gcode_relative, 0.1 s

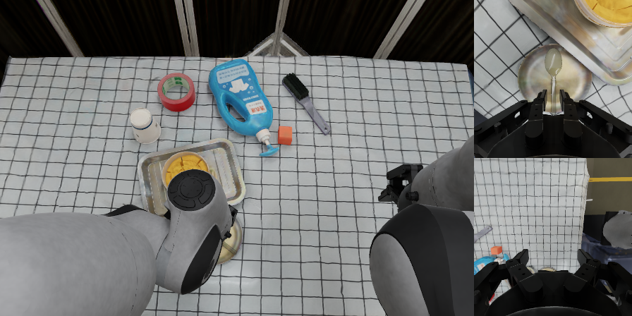R 326 -242 308, -2 0 -100, -100 -4 2, 85. L 331 33 34, -7 -9 -99, 82 -57 0, 24. Camera 217 -6 834, 37 1 -93, 6 -100 1

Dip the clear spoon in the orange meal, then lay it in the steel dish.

T2 G91 G1 X-0.4 Y0.1 Z19.9 A0.0 B0.0 C0.0 S38.8
